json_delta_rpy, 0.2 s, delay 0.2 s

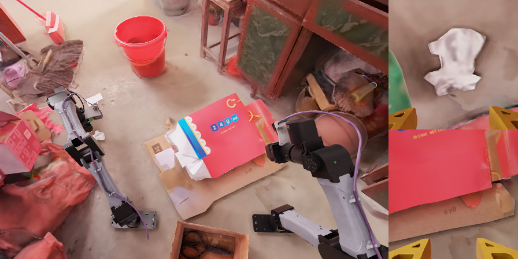R 208 -243 325, 54 14 -83, 25 -97 0, 30. L 412 601 132, 11 8 -99, -80 -58 -13, 49. Camera -115 21 966, 53 3 -85, 3 -100 -2

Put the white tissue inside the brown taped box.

{"left": {"position": {"x": -0.9, "y": 5.8, "z": -24.6}, "rotation": {"roll": -0.3, "pitch": 0.3, "yaw": 0.2}, "grip": 0.70}}
